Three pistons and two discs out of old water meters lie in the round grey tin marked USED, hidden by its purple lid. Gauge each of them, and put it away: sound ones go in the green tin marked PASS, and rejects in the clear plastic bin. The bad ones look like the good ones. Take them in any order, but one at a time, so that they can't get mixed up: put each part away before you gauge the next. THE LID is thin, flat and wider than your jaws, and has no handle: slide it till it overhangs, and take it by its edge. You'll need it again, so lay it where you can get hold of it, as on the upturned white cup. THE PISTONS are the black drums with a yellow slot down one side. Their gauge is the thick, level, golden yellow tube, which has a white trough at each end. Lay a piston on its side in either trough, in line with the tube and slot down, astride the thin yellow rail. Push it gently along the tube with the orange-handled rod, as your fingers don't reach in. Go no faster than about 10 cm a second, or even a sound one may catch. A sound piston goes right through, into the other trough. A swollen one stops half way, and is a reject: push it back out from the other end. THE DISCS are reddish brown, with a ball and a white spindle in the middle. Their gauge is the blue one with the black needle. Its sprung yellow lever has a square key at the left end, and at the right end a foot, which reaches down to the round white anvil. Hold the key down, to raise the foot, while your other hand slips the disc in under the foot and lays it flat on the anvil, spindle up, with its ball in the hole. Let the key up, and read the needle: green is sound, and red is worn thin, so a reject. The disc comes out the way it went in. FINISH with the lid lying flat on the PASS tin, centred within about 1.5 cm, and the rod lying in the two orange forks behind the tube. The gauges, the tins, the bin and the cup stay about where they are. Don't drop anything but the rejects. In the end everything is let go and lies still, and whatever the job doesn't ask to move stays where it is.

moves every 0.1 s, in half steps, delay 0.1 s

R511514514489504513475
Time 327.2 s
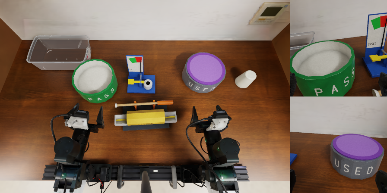C566 R558651305498511599600495502092 L442650305511509599599509488093

R521528525477506523475
R530530541470506535488
R528508547474504543500
R525482555482502545500
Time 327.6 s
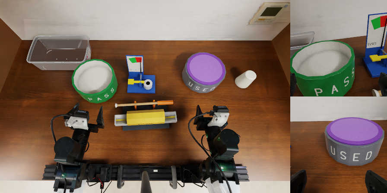C566 R563659309502527596600505497068 L442650305511509599599509488093

R523474559486500545500
R523478559486500543500
R523480561486500543500
R525478563488502541500
